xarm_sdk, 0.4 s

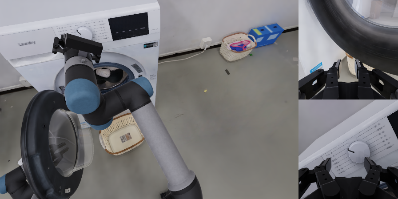R 588 2 820, 98 7 -18, -4 -85 -53, 66. L 440 290 267, 46 -85 -27, -88 -47 0, 28. Camera 78 -111 1196, 49 -14 -86, -28 -96 0
right.set_servo_cartesian([587.7, 1.9, 819.9, -108.7, -56.1, -70.5])
right.set_gripper_position(660)
left.set_servo_cartesian([440.5, 290.1, 267.3, 179.3, -74.3, -61.0])
left.set_gripper_position(281)

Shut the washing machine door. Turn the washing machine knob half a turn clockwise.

right.set_servo_cartesian([581.4, -23.2, 819.2, -120.1, -62.7, -62.6])
right.set_gripper_position(658)
left.set_servo_cartesian([440.4, 290.1, 267.4, 179.3, -74.3, -61.0])
